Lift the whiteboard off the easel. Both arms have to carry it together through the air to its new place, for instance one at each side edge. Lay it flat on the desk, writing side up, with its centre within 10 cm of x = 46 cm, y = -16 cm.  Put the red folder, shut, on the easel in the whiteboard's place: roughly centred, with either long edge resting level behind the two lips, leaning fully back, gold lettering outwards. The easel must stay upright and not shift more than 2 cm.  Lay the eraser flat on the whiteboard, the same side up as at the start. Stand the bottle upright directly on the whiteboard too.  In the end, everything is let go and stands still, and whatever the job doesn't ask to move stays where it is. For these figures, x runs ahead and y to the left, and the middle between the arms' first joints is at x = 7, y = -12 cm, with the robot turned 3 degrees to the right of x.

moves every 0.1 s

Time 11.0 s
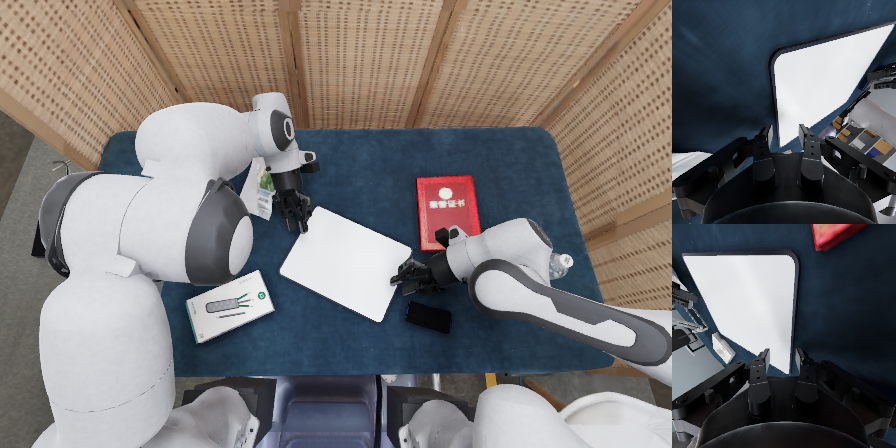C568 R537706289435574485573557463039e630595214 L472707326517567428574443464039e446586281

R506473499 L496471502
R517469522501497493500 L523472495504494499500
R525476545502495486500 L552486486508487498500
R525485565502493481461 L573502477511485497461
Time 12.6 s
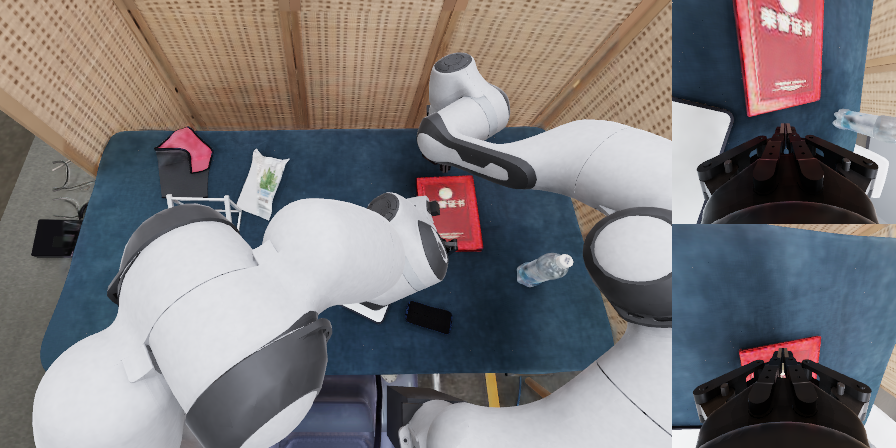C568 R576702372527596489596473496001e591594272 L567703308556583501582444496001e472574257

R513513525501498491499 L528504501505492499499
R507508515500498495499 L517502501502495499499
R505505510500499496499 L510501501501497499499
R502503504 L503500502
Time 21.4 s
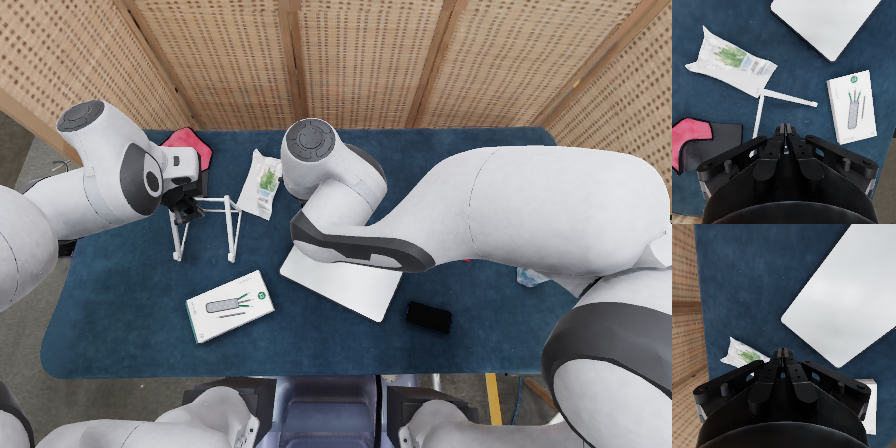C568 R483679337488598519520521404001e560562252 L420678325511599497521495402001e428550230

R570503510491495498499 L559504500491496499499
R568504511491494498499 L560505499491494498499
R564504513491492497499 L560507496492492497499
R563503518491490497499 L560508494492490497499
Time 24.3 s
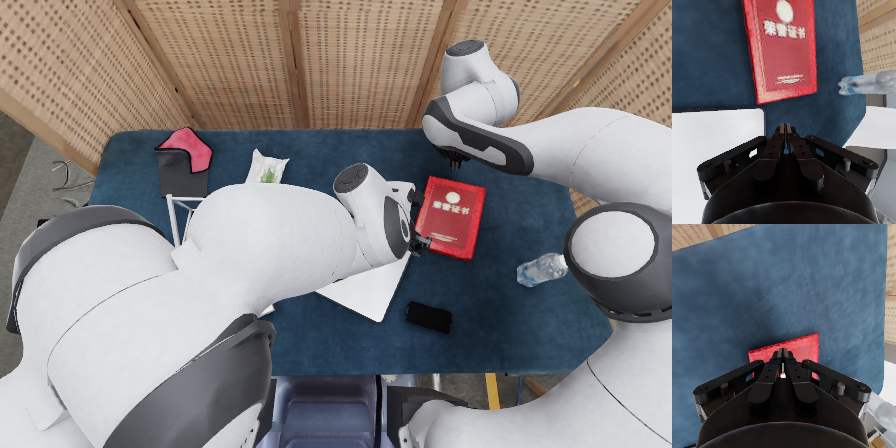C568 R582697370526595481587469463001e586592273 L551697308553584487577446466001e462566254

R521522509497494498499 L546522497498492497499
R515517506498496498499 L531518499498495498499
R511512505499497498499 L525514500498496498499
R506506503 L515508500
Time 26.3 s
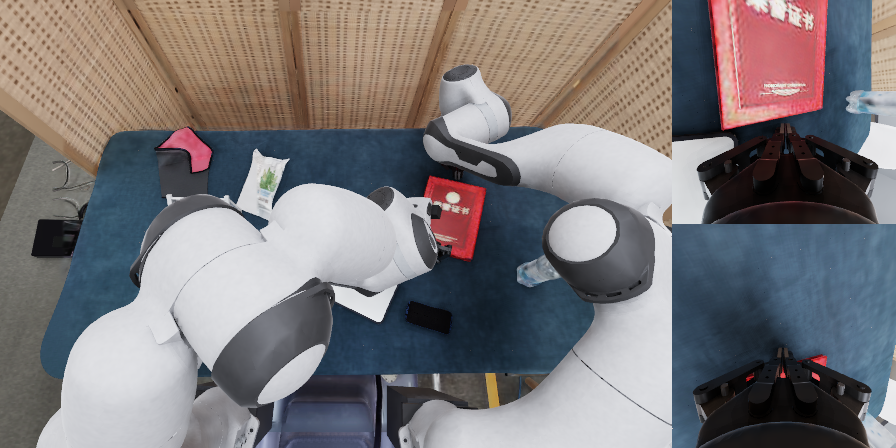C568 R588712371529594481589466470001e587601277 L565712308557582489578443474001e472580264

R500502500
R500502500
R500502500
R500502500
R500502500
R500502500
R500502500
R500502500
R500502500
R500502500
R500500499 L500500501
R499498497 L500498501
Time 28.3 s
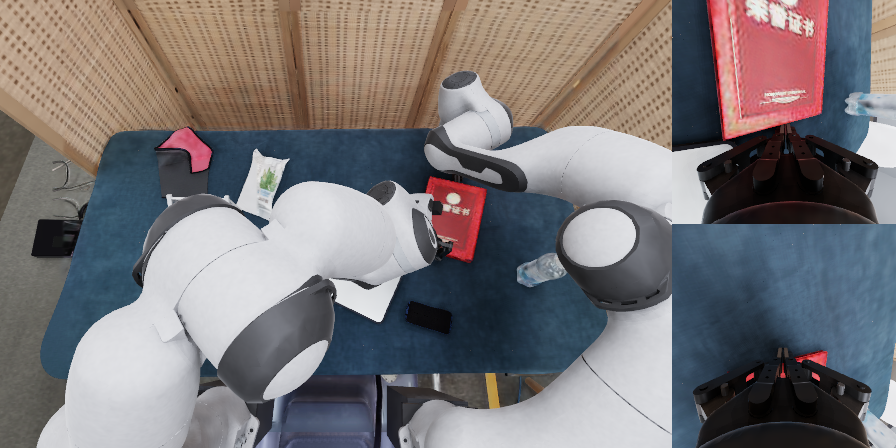C568 R588711368530594484589466470001e589596274 L566712310556582487577442474001e472581264

R495502488497502501499 L502497511
R495502488497502501499 L502497511
R494502488497501501499 L502497511
R494502488497501501499 L502497511
R494502488497501501499 L502497511
R494502488496501501499 L502497511
R494500488496501501499 L502495511
R495498489497501501499 L502493512
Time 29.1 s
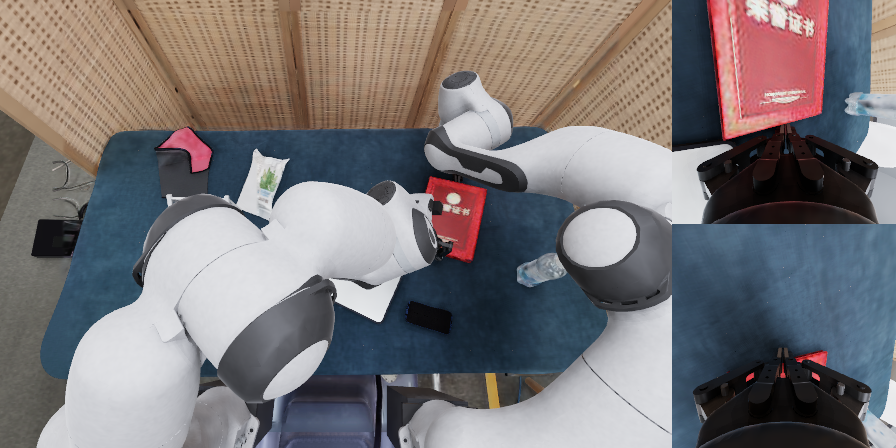C568 R588711368530594484589466470001e589596274 L566712310556582487577442474001e472580264

R495493489497502501499 L503487512
R495489490497502501499 L503482513
R495485489496501501499 L502476512
R494484488496501501499 L500476512
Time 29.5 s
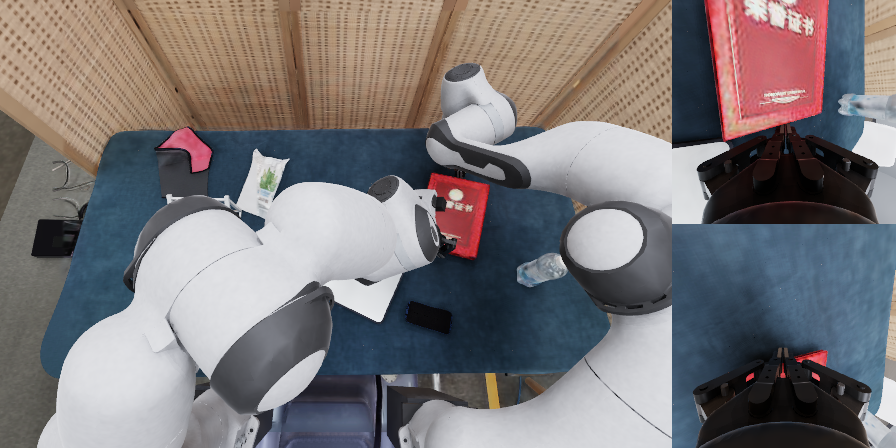C568 R588706369530594484589466470001e588594273 L567706311556582487577442474001e472578262

R495486487496501501499 L500478511
R495488487496501501499 L500481511502498500499
R494495487496501501499 L500488510
R494500487497501501499 L500492511
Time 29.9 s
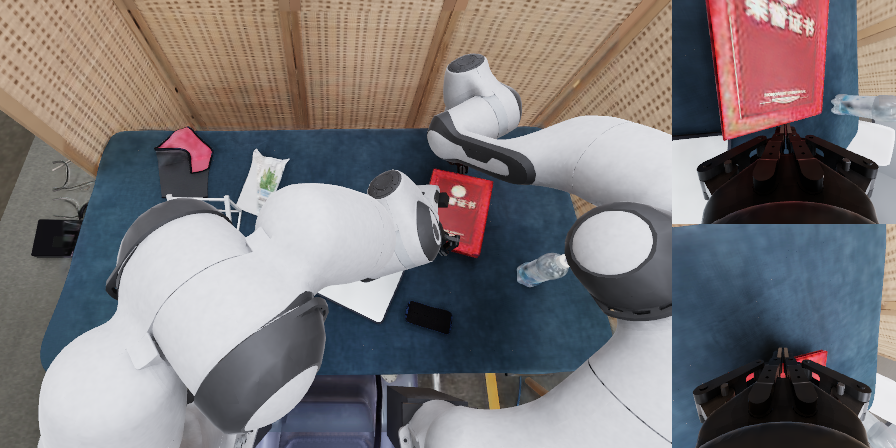C568 R588701369530594484589466470001e588592272 L567702310556582487578442474001e471575260

R495502487497501501499 L500495511
R495502488497502501499 L501495512
R495501488497502501499 L501494512
R495501488496501501499 L501494512
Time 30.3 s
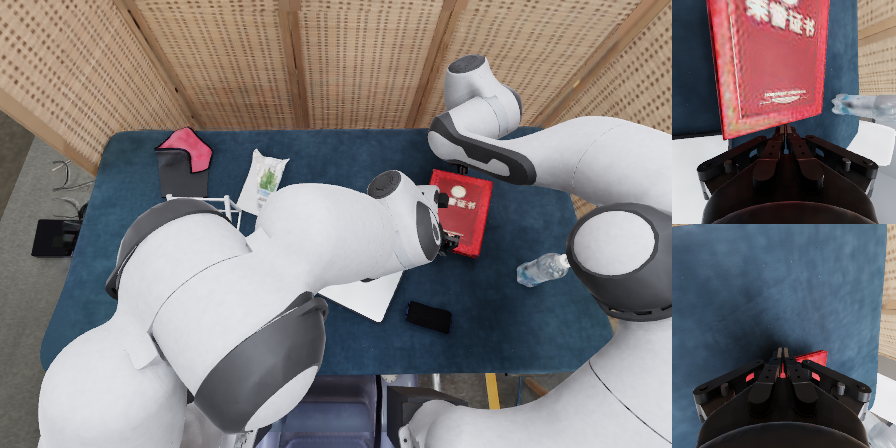C568 R588702369530594484589466470001e588592272 L566702310556582487578443474001e471575260

R495501488496501501499 L501494512
R495501488496501501499 L501494512
R494502488497501501499 L501494512
R494502488497501501499 L501494511
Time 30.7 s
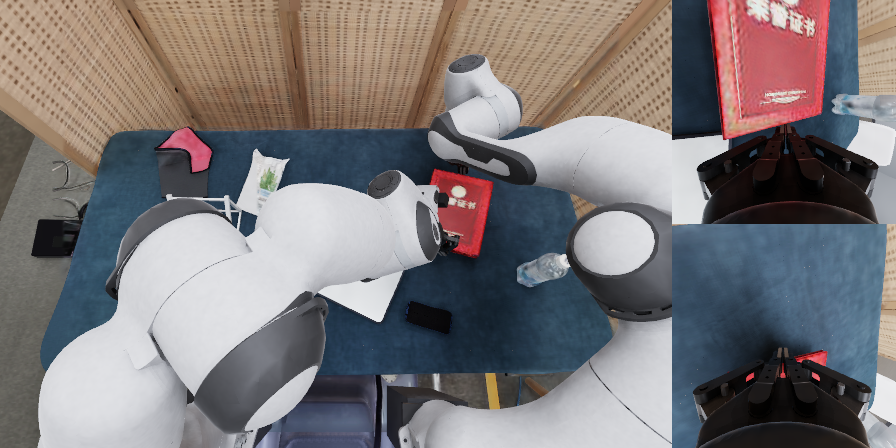C568 R588702369530594484589466470001e588592272 L566702310556582487578443474001e470575260

R491501487497503501499 L495494512503500500499
R489499486497505501499 L490493512503502500499
R482496484498508502499 L476491513504505501499
R477494482499510503499 L466489513504508502499
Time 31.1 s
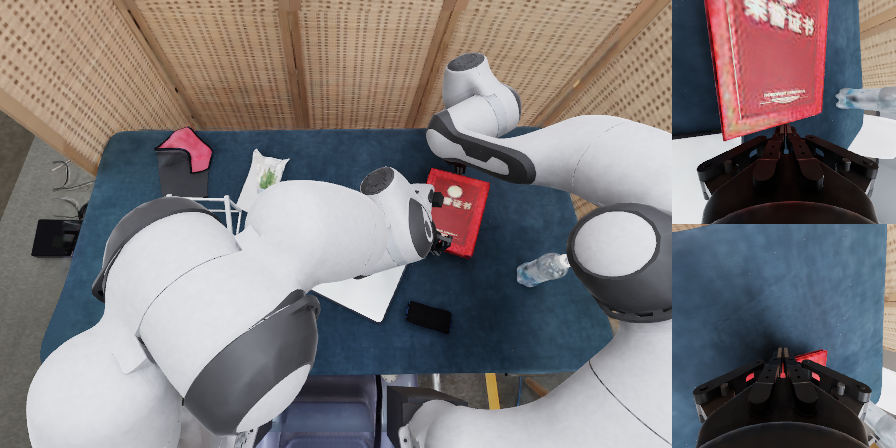C568 R585700368528595483587468463001e588590271 L560702311554583485577444468001e468573259

R469492478500513504499 L453487514505511502499
R466491476501516505499 L447486514506514502499
R462491474501517506499 L444486515506515503499
R461492474501517506499 L446486515506514503499
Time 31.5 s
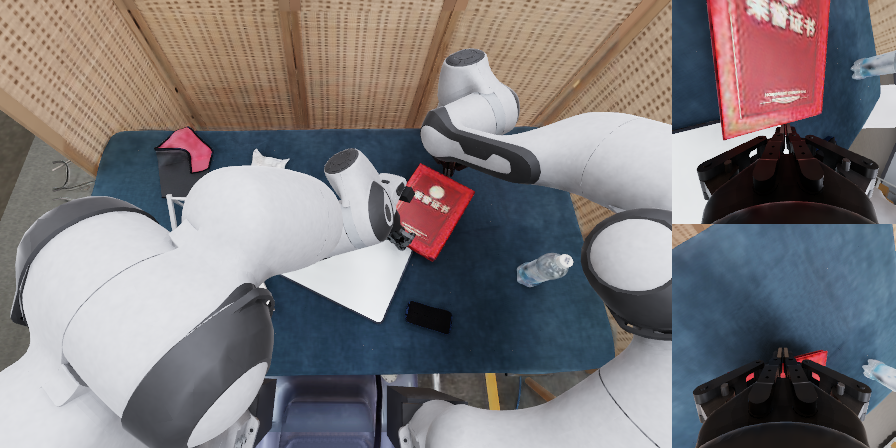C568 R574696363519597484578475443001e587584268 L537699313546586479570450448001e459566257

R459493474501516505499 L449485515505514503499
R457492473501516505499 L449485515506515503499
R455492472502517506499 L450484515506515503499
R455492472502517506499 L452484515506515502499
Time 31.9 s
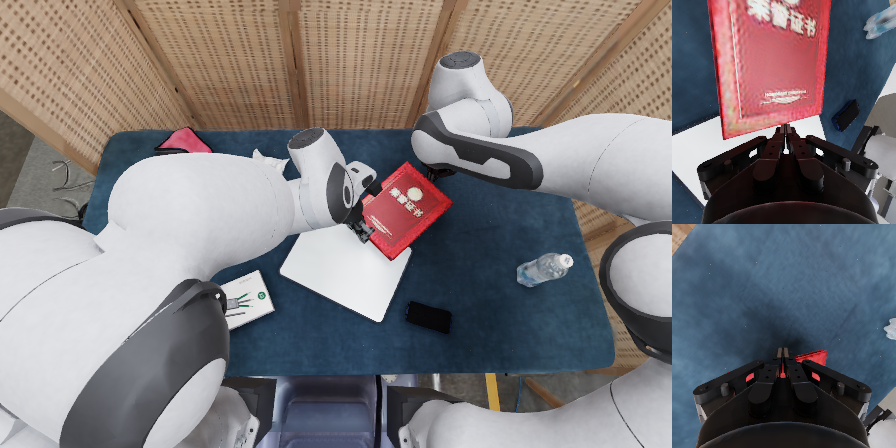C568 R561692357510598486564482425001e585577262 L513696317536590475558458430001e451561254

R452494472502516506499 L453484514506515502499
R449494473503516506499 L452484515505515503499
R446493473503515506499 L453484514506514503499
R445493473503514506499 L454484512506513503499
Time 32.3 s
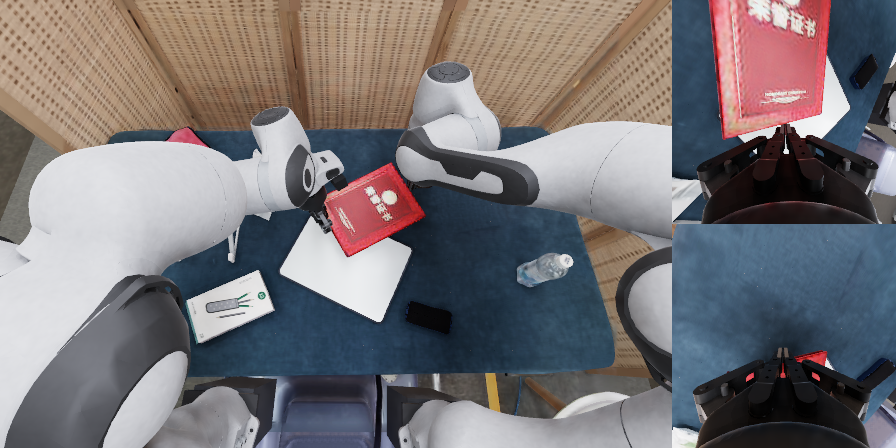C568 R545688349503600491546491412001e581570256 L489692322526593475542466416001e444558250

R441493475504514507499 L455485510506512502499
R439493476505513507499 L455485509506512502499
R438494477505512506499 L456485509506511502499
R436494478505511505499 L456485507506510503499
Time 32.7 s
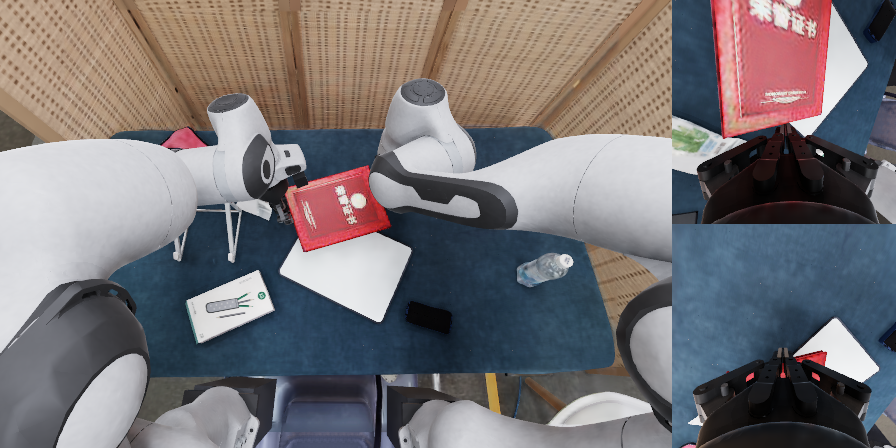C568 R526685342496600499529501404001e574563251 L465688326517596479528475407001e438555246

R433493481505510505499 L456485504507509502499
R433493482506509506499 L456485503507509501499
R432493484506507506499 L457487501507507501499
R431494486507506505499 L457489501507506501499
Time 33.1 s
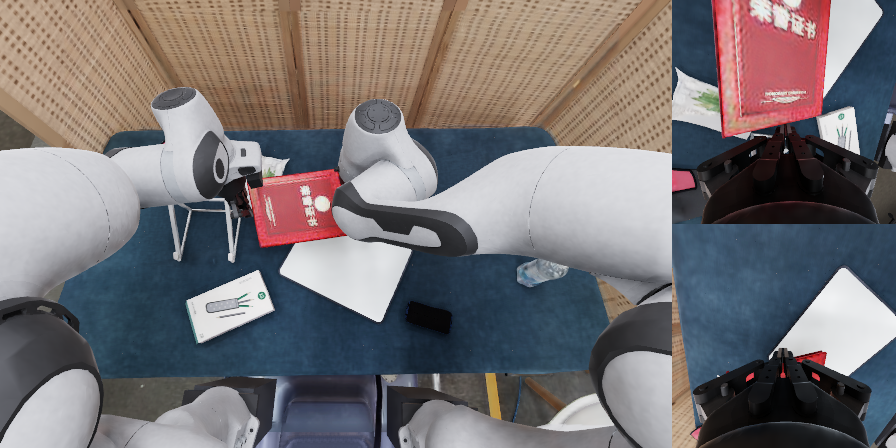C568 R504683337492599509518510402001e565560249 L441683328511599487517485403001e433552239

R431493489507505504499 L457490499507504501499
R430492490508504504499 L457490497507503500499
R430492492508503504499 L458490495507502500499
R431491494508502503499 L458491496508502500499
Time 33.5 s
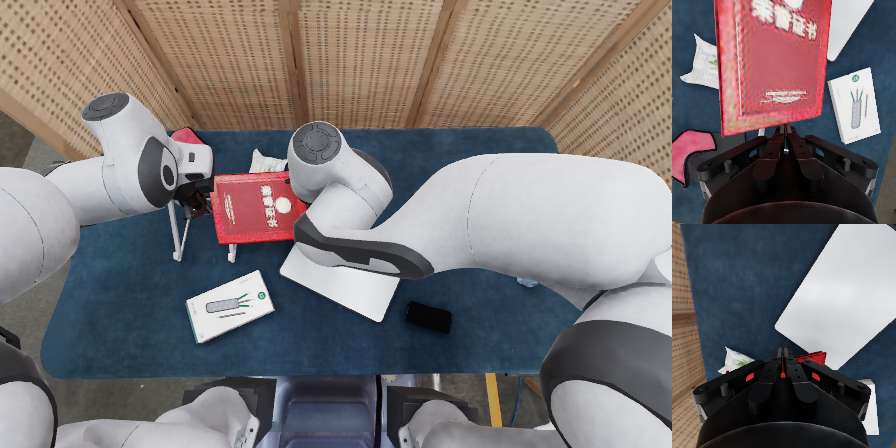C568 R480680334491598520512521403001e555560249 L418679328508600497513496401001e428551233

R430492494508501503499 L458493495508502500499
R430492494508501504499 L458493495507502499499
R431496493508503504499 L459495496507503499499
R431497493508503504499 L459498497507504498499
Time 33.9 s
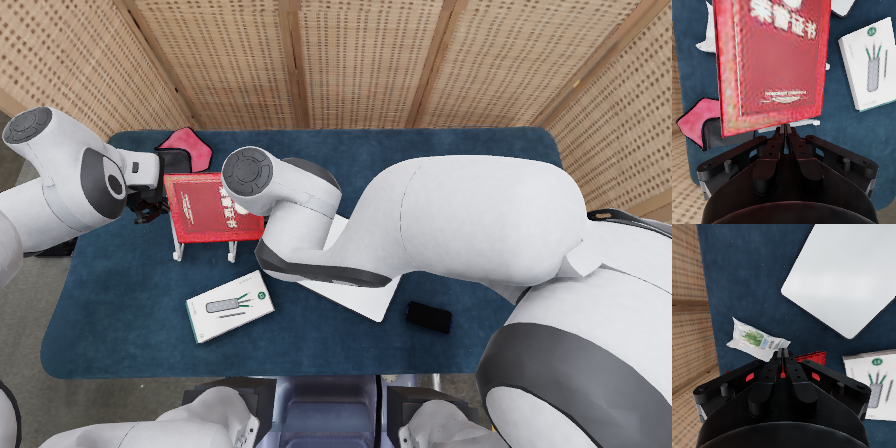C568 R457679331491595531509532406001e545563252 L394677328506599509509508401001e425550231

R442504491507505502499 L469508499506505498499
R452510491506506502499 L479517501504506497499
R467510494504505502499 L495517504502506497499
R473506496503503503499 L501512503501504496499
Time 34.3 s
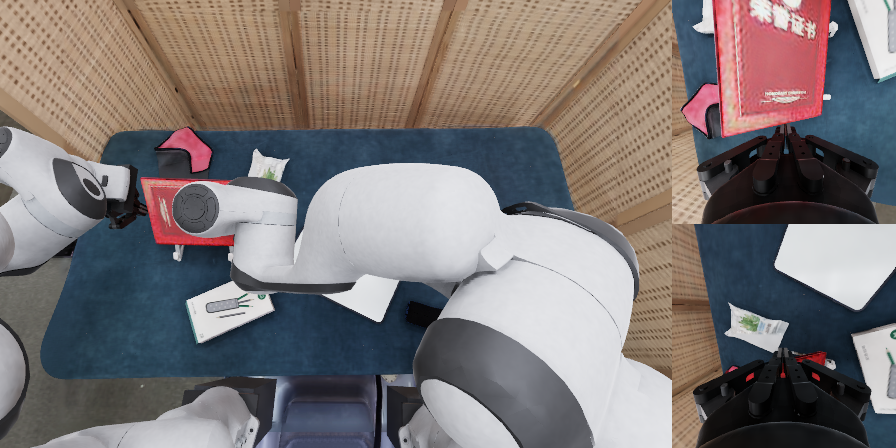C568 R444684328495592538502538408001e535567255 L381682329507599515502515401001e422552236

R482499499502501503499 L510504500500502497499
R486496499 L513501498499501497499
R488495499 L515501497
R488495499 L515501497499500497499
R487495498500499503499 L515501497
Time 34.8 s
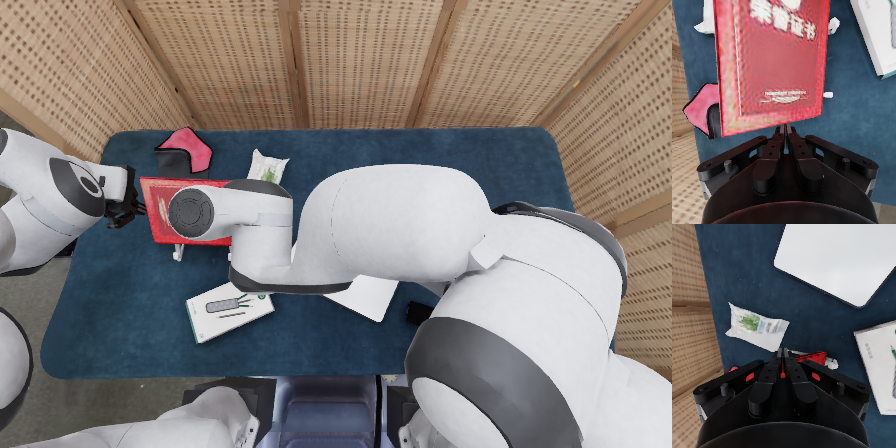C568 R443684328495592539501539408001e534568256 L380682329508598516501516401001e422552238

R487495498500499503499 L515501497
R487495498500499503499 L515501496
R487495498500499503499 L515501497
R489499498500498502499 L517506496498500497499
R491503498 L518511495498500496499
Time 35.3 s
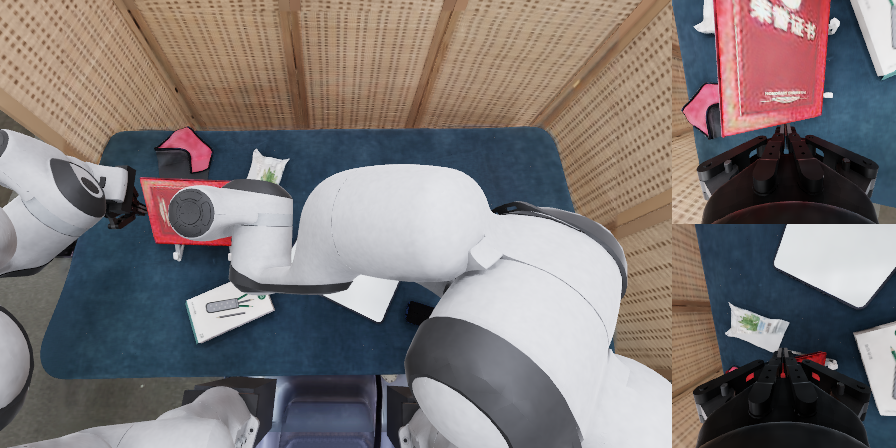C568 R443685328496592539502539408001e534568256 L381684329508598515501515401001e422552238

R490506497499498502499 L518514494498500496499
R488506497 L515513494499500497499
R486505495 L514510493
R486504494 L514509491
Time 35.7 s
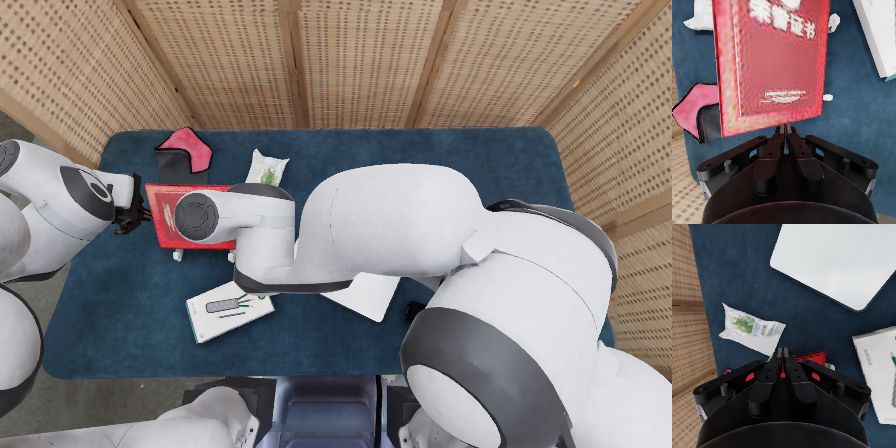C568 R444689327496592538503538408001e534569257 L381688327509598515502515401001e422553241

R487503492 L515508491499500497499
R487502492 L515506491499500497499
R490500496500499502499 L511503495
R493499498500500501499 L507501497500500499499
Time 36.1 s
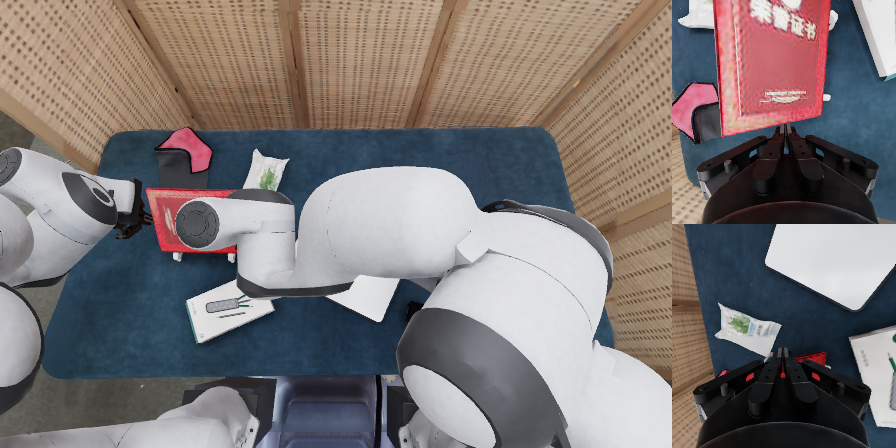C568 R444690325496592538503539408001e533570257 L381690326509598515502515401001e422553241

R497500500 L504501498
R500500500500500500499 L500501499500500500499
R504500500 L496501499
R508500500 L493500499
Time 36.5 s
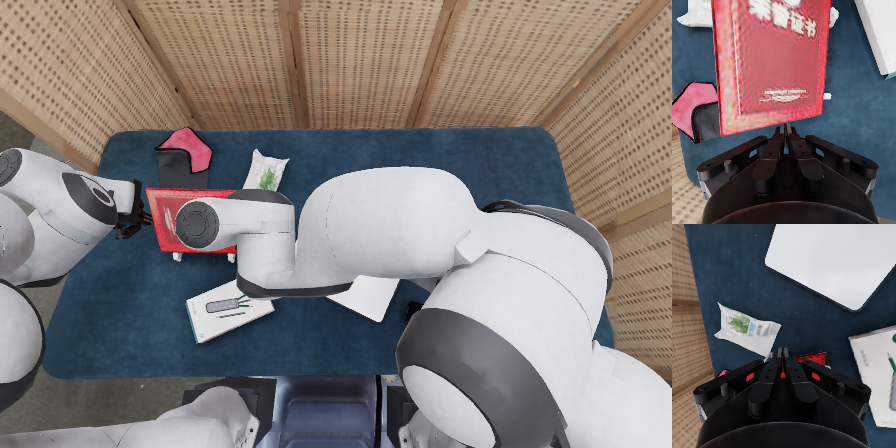C568 R444691325496592538503538408001e533570257 L380690326509598515502515401001e421554242

R508500500 L494499499
R504499501 L499499498
L502500498
L502500498
L502500498
